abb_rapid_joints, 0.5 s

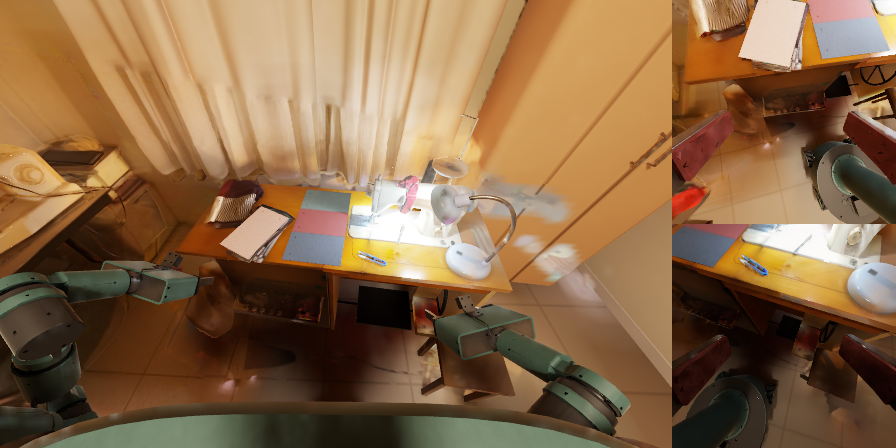R joints 96 -86 41 136 -21 -97 -153, 388 -267 128, 65 16 -74, 23 -97 -1, 86. L joints -98 -78 131 -158 6 119 -24, 450 353 176, 56 -17 -81, -28 -96 1, 86. Base. Camera 161 -2 670, 69 1 -73, 1 -100 0
T_ROB_R: MoveAbsJ [95.6,-86.2,40.5,136.3,-21.4,-97.2,-152.6], vmax, fine, tool0;
T_ROB_R: g_MoveTo 86.0;
T_ROB_L: MoveAbsJ [-98.2,-78.1,130.8,-157.7,5.6,119.0,-23.9], vmax, fine, tool0;
T_ROB_L: g_MoveTo 86.0;
Set_base [0.0,0.0,0.0];

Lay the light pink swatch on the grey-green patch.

Set_base [24.1,5.5,-1.0];
